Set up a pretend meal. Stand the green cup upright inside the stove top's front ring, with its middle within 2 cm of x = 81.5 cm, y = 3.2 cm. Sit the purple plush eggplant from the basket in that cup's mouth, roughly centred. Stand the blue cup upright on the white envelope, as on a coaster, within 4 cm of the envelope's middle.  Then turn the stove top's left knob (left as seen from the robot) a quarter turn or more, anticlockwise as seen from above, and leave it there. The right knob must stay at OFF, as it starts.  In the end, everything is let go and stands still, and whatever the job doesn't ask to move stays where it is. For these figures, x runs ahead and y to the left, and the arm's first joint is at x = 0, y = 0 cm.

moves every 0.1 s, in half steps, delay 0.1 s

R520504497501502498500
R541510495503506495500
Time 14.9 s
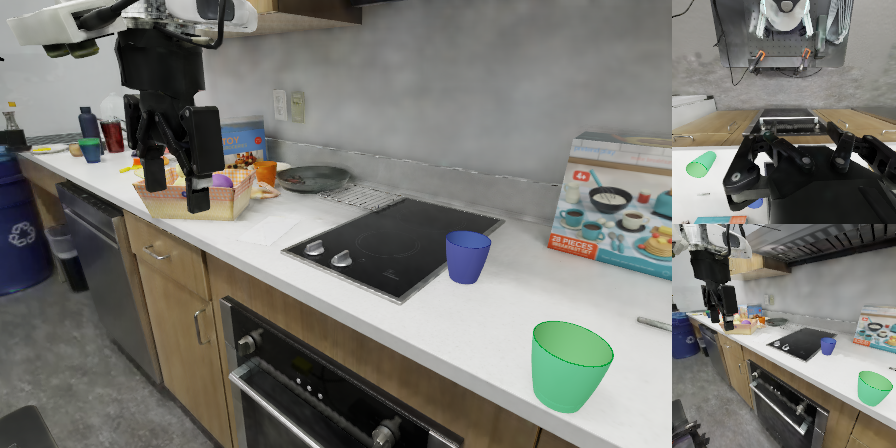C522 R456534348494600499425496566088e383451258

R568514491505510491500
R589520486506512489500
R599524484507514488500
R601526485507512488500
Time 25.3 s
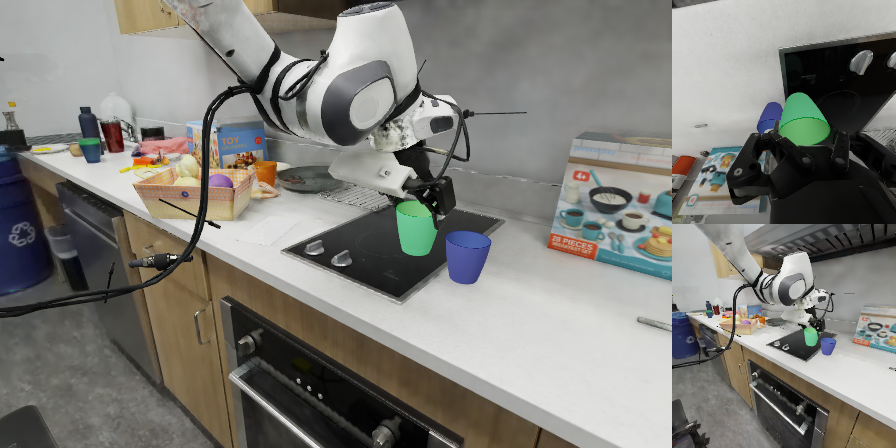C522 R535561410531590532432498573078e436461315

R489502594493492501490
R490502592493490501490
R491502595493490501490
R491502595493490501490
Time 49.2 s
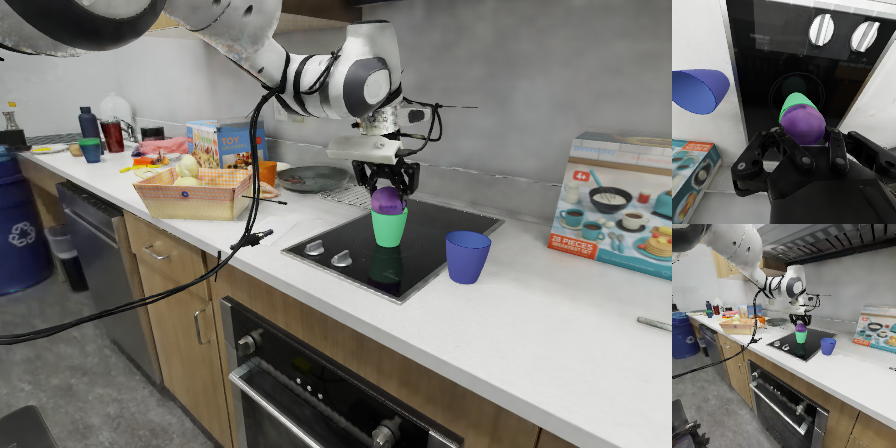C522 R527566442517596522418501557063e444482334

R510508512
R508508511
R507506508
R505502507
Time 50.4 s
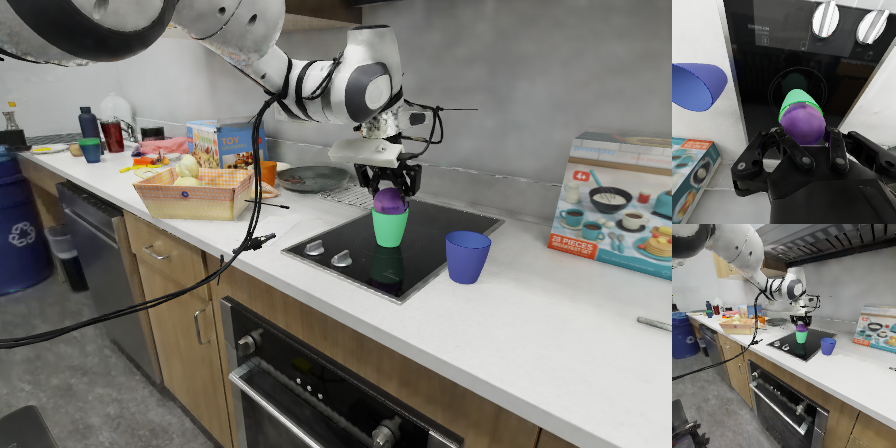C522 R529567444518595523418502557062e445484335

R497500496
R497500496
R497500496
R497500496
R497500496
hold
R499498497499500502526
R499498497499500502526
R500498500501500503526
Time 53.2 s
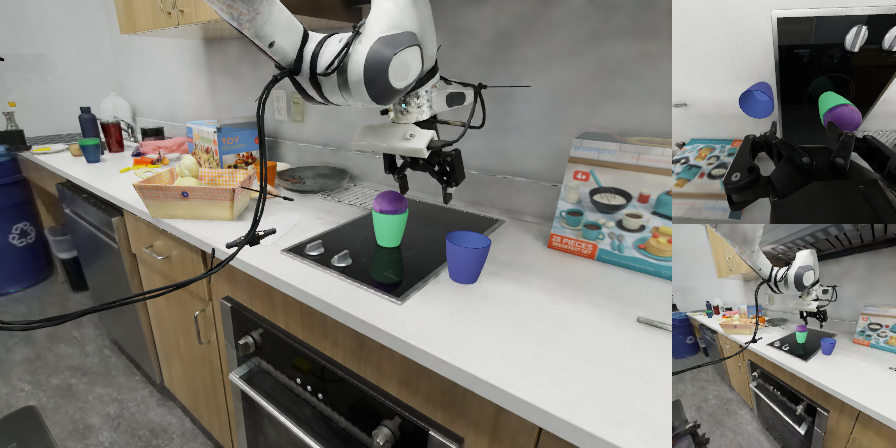C522 R544557419526594524428502569088e444471322

R520498436508514497500
R516498443509512496500
R514496451509512496500
R515496454507510495500
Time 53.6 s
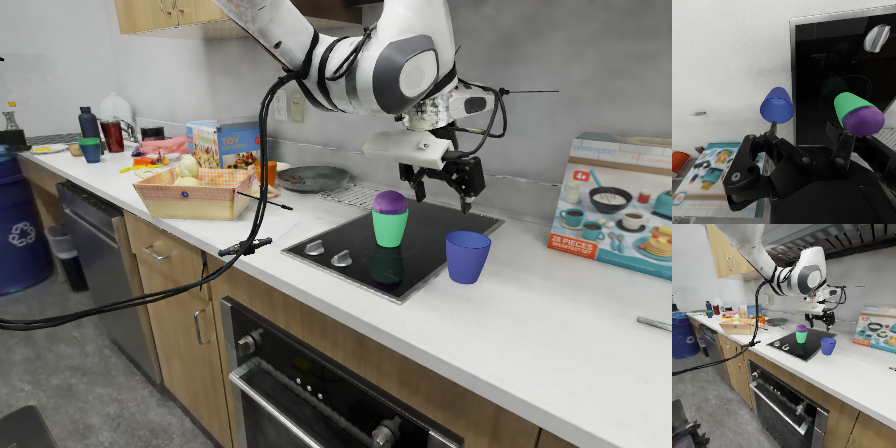C522 R548557411528593525432501573088e444468319

R513496457506510497500
R512496461506508497500
R509496466506508497500
R507496470506508497500
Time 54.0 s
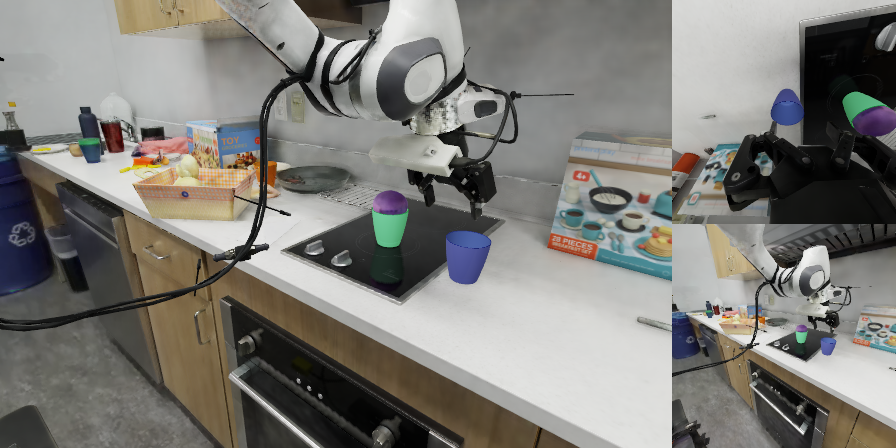C522 R551558406530592525435501576088e444467317

R506494471506506497500
R505494473506506497500
R507494474506506497500
R506494476505506498500
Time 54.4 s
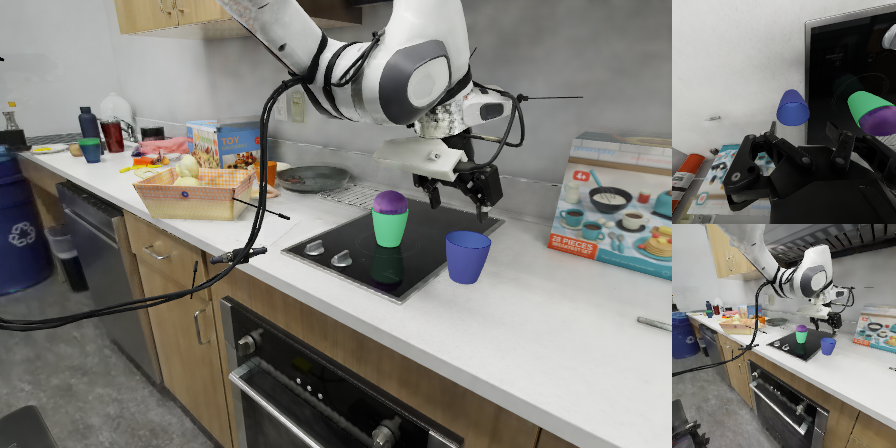C522 R553558404531592525436501577088e444467316

R501494480505504498500
R499494486504504497500
R498492487
R497492489
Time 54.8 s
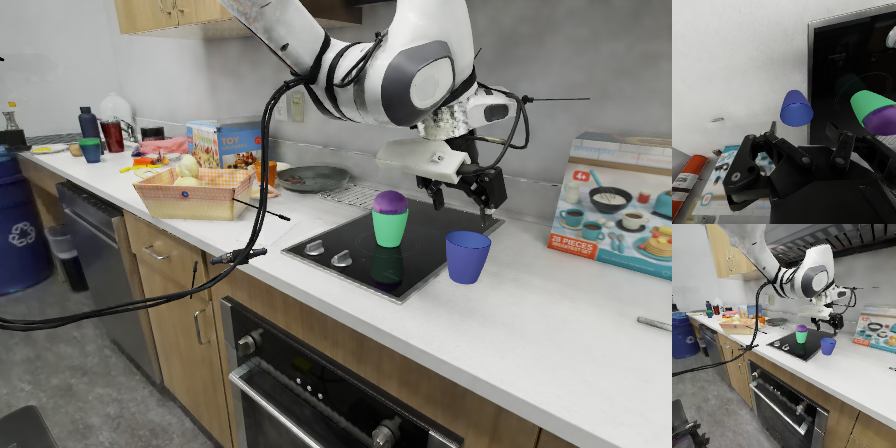C522 R553558402531592525437500578088e444466316

R497492489
R496494491
R494496495
R494498499
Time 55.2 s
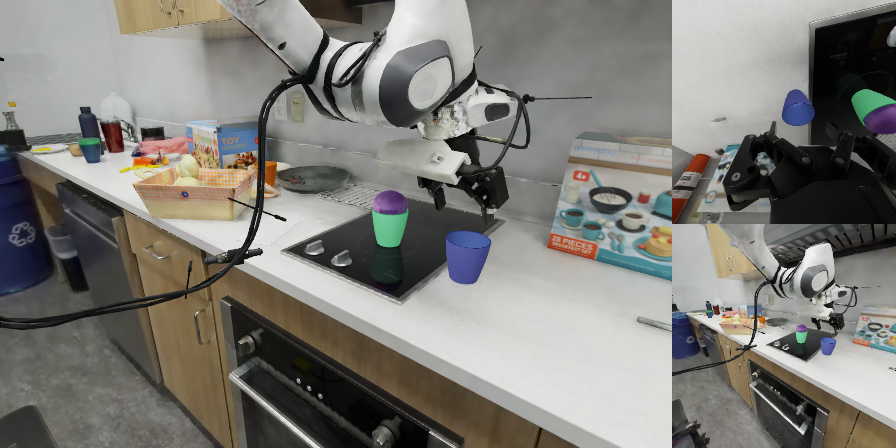C522 R553557401532591526438500579088e443466315

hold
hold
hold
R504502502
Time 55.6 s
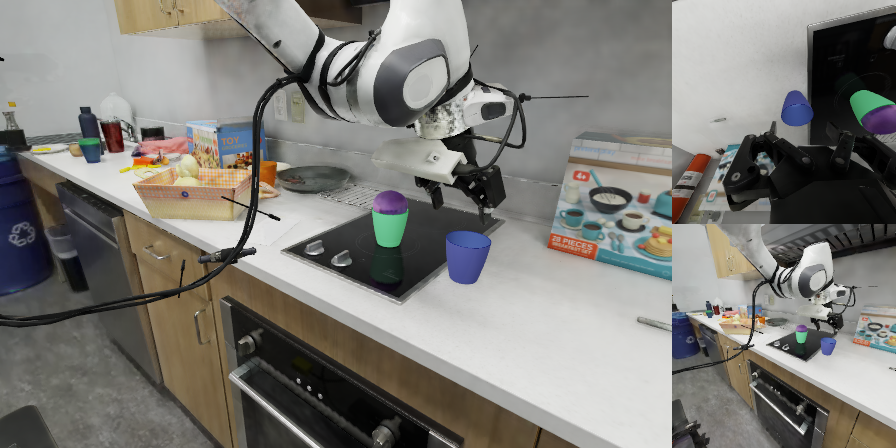C522 R552557401532591526438500579088e443465315

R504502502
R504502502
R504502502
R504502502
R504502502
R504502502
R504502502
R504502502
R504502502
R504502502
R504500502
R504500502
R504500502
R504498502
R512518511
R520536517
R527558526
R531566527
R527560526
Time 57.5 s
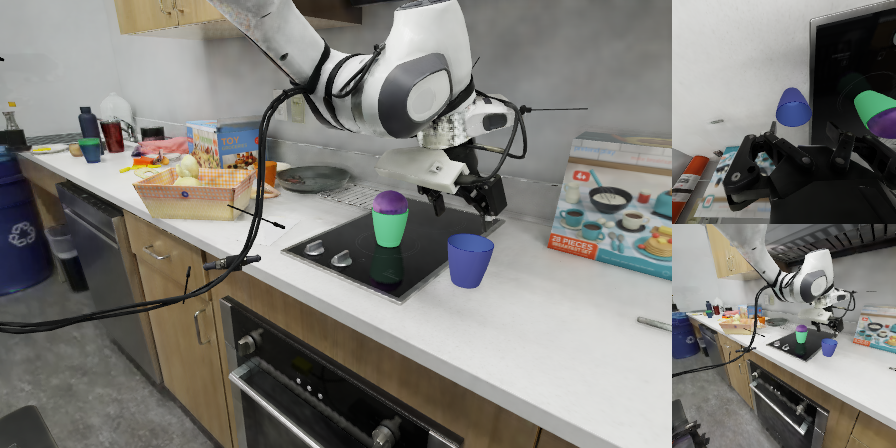C522 R555564403533591525438500579088e445469318

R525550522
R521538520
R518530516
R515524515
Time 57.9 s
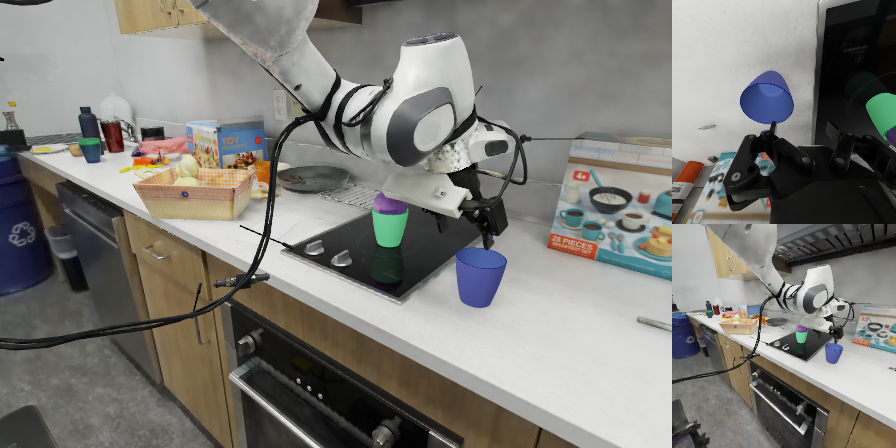C522 R558571406533591525438501578088e449474321

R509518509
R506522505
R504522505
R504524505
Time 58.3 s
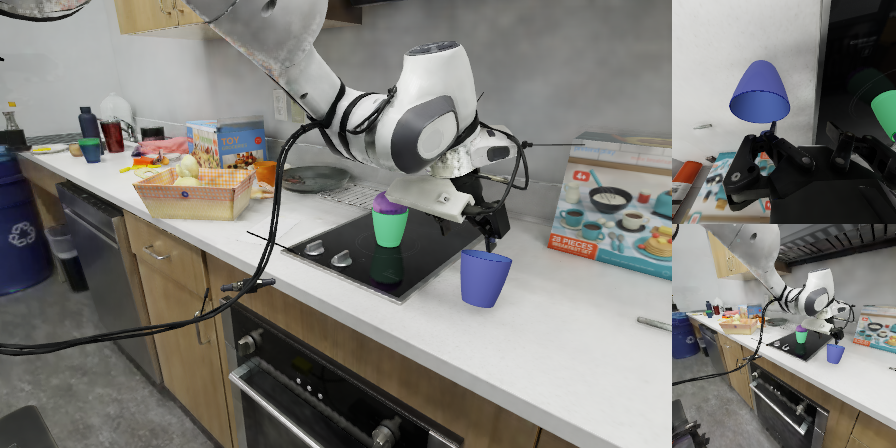C522 R559573407533591525438501579088e450476322

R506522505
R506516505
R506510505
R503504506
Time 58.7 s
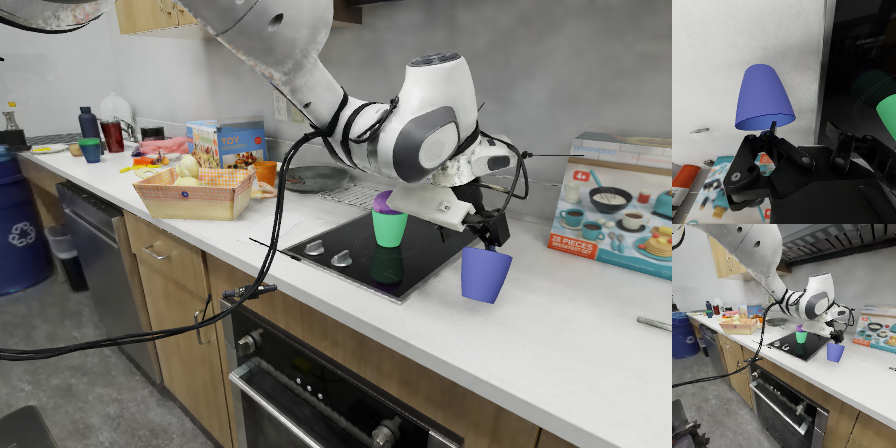C522 R560576407533591525438501579088e451478323

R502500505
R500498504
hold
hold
